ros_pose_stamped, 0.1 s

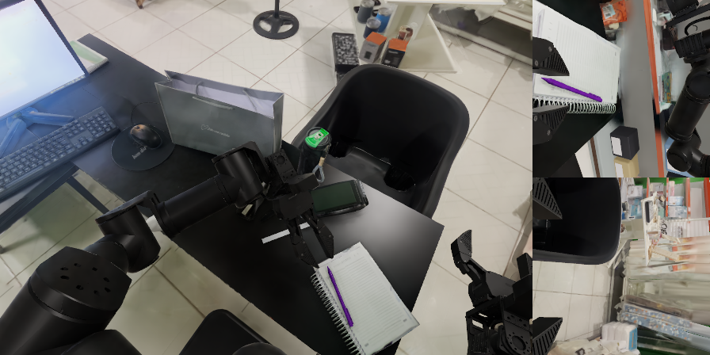R 591 -245 140, 96 13 -26, 14 -99 0, 108. L 350 49 86, -34 -81 -48, -93 38 1, 36. Camera 129 50 763, 42 29 -86, 58 -82 0
right_pose: {position: {x: 0.5912, y: -0.2446, z: 0.1397}, orientation: {x: -0.792, y: -0.055, z: -0.607, w: 0.040}}
right_gripper: {position: 0.1078}
left_pose: {position: {x: 0.3496, y: 0.0487, z: 0.0862}, orientation: {x: 0.483, y: -0.712, z: 0.281, w: 0.426}}
left_gripper: {position: 0.0364}

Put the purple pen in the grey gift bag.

left_pose: {position: {x: 0.3514, y: 0.0228, z: 0.0738}, orientation: {x: 0.448, y: -0.741, z: 0.257, w: 0.429}}
left_gripper: {position: 0.0358}
